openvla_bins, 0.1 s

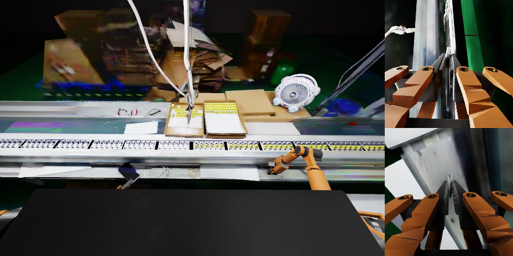R 546 314 926, -1 61 79, 34 -74 58, 7. L -411 361 872, 56 -56 62, -8 70 71, 7. Base. Camera 921, 1 -61 -79

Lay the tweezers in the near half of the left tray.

128 128 128 128 128 128 12 129 127 128 129 128 127 0 128 128 128
